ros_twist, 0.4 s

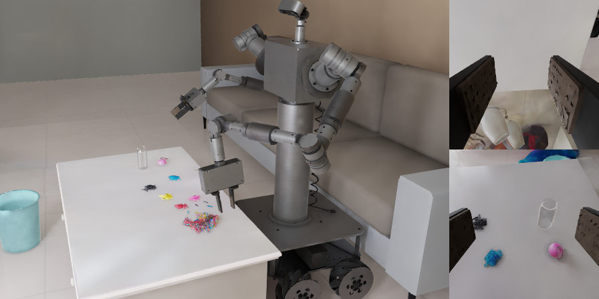R 377 -437 292, 80 1 -60, -2 -100 -4, 78. L 390 315 149, -12 7 -99, -99 -6 12, 40. Camera 895 1678 897, -32 -88 -34, -94 34 0

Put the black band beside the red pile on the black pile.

right_twist: {linear: {x: 0.000, y: 0.000, z: 0.000}, angular: {x: 0.00, y: 0.00, z: 0.00}}
right_gripper: {position: 0.078}
left_twist: {linear: {x: -0.020, y: 0.043, z: 0.019}, angular: {x: 0.07, y: 0.01, z: 0.00}}
left_gripper: {position: 0.040}
